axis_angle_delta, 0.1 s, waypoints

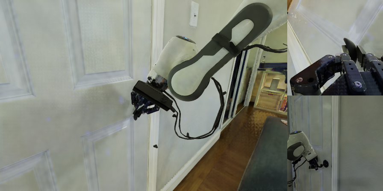R 792 133 94, 51 10 -85, 74 45 50, 20. Camera 392 528 358, 64 -70 -31, -73 -68 1

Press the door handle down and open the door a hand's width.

position: -2.5 -0.3 -2.0; rotation: -0.46 0.49 0.74 5.9; gripper: 0.0
